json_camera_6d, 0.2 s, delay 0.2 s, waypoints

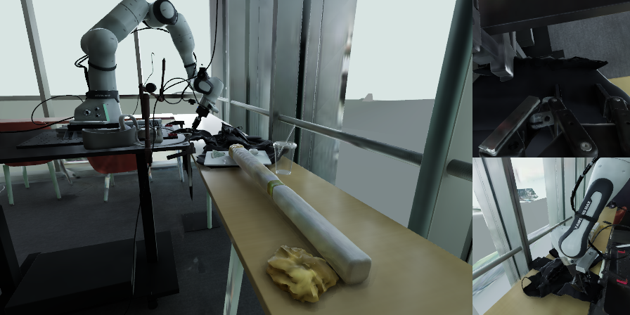R -269 -156 1546, -50 86 14, -15 -24 96, 43. Camera 372, 0 -96 -28
{"arm": {"position": [-0.269, -0.156, 1.546], "rotation": [-0.854, -0.458, -0.249, -0.151, -0.240, 0.959], "gripper": 0.043}}

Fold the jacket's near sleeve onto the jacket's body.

{"arm": {"position": [-0.276, -0.144, 1.549], "rotation": [-0.849, -0.466, -0.249, -0.149, -0.241, 0.959], "gripper": 0.004}}
